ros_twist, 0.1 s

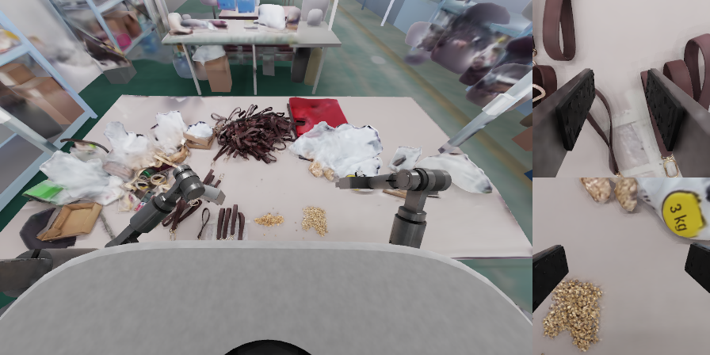R 481 -376 202, 50 1 -86, 1 -100 -1, 94. L 447 254 96, 18 -4 -98, -31 -95 -2, 39. Base. Head 0 55. Camera 64 3 846, 58 -1 -82, 1 -100 1

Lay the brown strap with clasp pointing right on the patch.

right_twist: {linear: {x: 0.000, y: 0.000, z: 0.000}, angular: {x: 0.00, y: 0.00, z: 0.00}}
right_gripper: {position: 0.094}
left_twist: {linear: {x: 0.247, y: 0.105, z: -0.073}, angular: {x: 0.06, y: 0.12, z: -0.15}}
left_gripper: {position: 0.039}
cmd_vel: {linear: {x: 0.000, y: 0.000}, angular: {z: 0.00}}
head: {pan: 0.00, tilt: 0.00}
